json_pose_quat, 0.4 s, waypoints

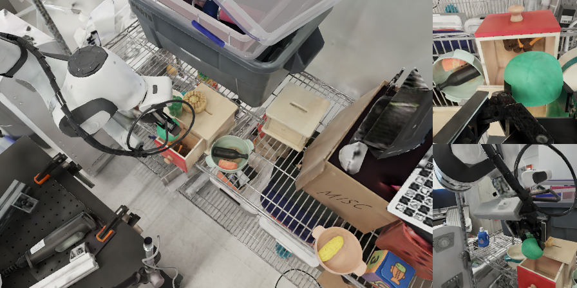R 608 -76 162, 31 -10 -95, 4 99 -10, 53. Camera 365 -455 891, 34 30 -89, 64 -77 -1
{"arm": {"position": [0.608, -0.076, 0.162], "rotation": [0.157, 0.012, 0.986, -0.050], "gripper": 0.053}}

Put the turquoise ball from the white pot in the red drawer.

{"arm": {"position": [0.639, -0.097, 0.094], "rotation": [0.167, -0.035, 0.984, -0.042], "gripper": 0.012}}
